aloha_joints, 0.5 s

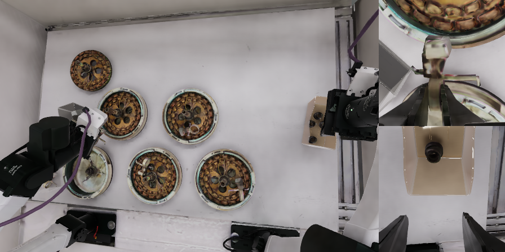R joints -25 117 106 -77 -1 -16, 327 -455 127, 2 0 -100, -15 -99 -1, 45. L joints -21 84 65 -46 -10 17, 304 227 120, 44 1 -90, -53 -81 -26, 10. Camera 292 -197 698, 9 19 -98, 2 -98 -19
[-0.369, 1.470, 1.129, -0.803, -0.177, 0.303, 0.11, -0.433, 2.038, 1.850, -1.346, -0.022, -0.273, 0.50]

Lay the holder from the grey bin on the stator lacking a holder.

[-0.500, 1.645, 1.273, -0.736, -0.247, 0.182, 0.00, -0.433, 2.038, 1.850, -1.346, -0.022, -0.273, 0.51]
